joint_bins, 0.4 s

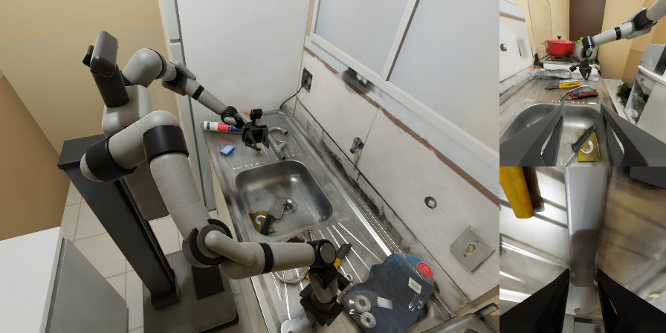R joints -26 57 -31 -77 4 63 -54, 375 -491 19, -12 -5 -99, 38 -93 0, 35. L joints -37 55 -65 -91 60 -32 -60, 405 54 212, 1 -100 0, -100 -1 8, 45. Camera 127 -670 854, 22 68 -70, 95 -30 0

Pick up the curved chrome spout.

126 127 127 130 125 128 125 146 128 128 128 128 128 128 128 128
